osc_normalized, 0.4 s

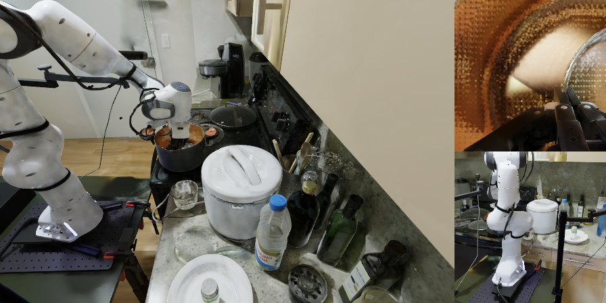R 344 265 50, -19 14 -97, 53 85 2, 3. Camera 556 -519 639, 2 80 -59, 100 -2 0

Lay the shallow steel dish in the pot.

[0.005, 0.000, -0.030, 0.000, 0.000, 0.000, 0.96]
